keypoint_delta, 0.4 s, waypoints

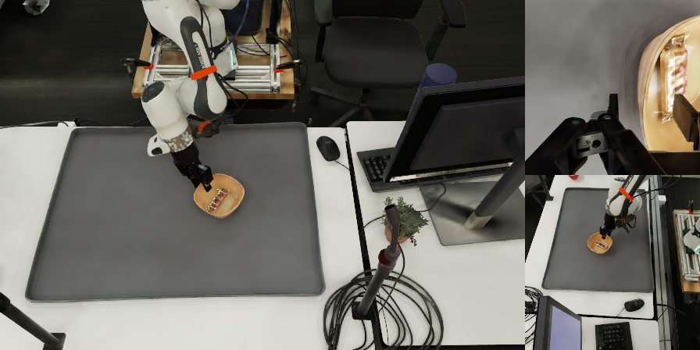R -181 1122 769, 29 93 -21, 75 -36 -56, 46. Camera 1160, 0 81 58, 100 0 0

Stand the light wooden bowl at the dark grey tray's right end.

R499501499505499496498502502
